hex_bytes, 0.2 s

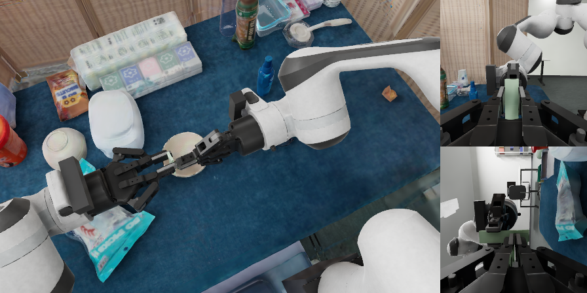R -66 633 229, -91 0 -42, 0 100 -1, 2. L -104 601 213, 90 0 43, 43 0 -90, 17. Camera 836, 0 92 38, 100 0 0

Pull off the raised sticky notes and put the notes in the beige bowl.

7FE7FB804800800800FED801800805800800800FF4
